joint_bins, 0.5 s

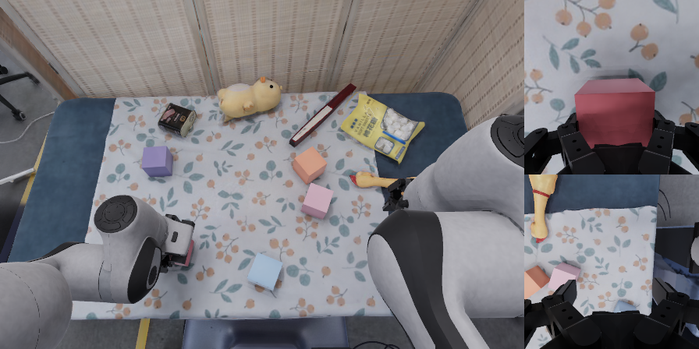R joints 0 -40 0 -153 -1 113 45, 333 -254 309, 0 -1 -100, -100 0 0, 85. L joints -3 0 -1 -164 0 164 51, 355 226 63, 1 0 -100, -98 17 -1, 65. Camera 208 -21 863, 41 1 -91, -1 -100 -2

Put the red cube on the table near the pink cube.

128 128 128 128 128 128 128 255 126 111 124 133 127 105 116 74
